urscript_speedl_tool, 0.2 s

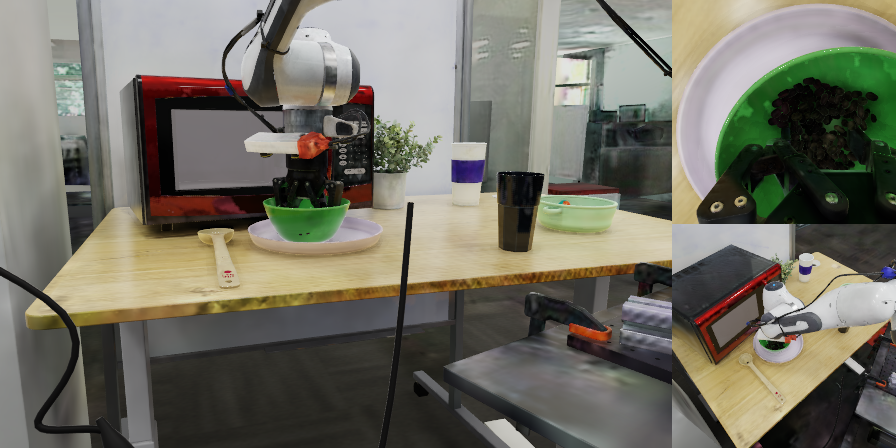R -53 201 919, -2 100 -2, -85 0 53, 59. Camera 219, 0 20 98, 100 0 0

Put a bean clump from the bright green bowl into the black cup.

speedl(in_tool([0.001, -0.002, -0.011, -0.01, -0.01, 0.86]), a=5)
rq_move(113)
